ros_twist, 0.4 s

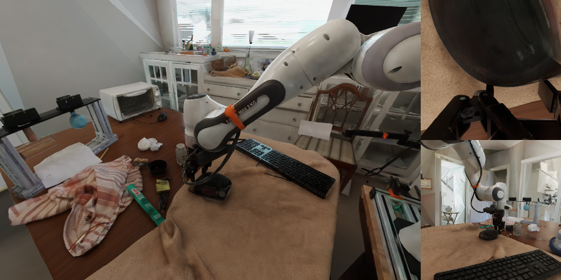R 717 109 35, 1 2 -100, 29 96 2, 56. Camera 396 524 544, 45 -72 -53, -85 -53 0

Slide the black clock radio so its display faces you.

twist: {linear: {x: -0.061, y: 0.051, z: 0.001}, angular: {x: 0.00, y: 0.01, z: 0.68}}
gripper: {position: 0.056}
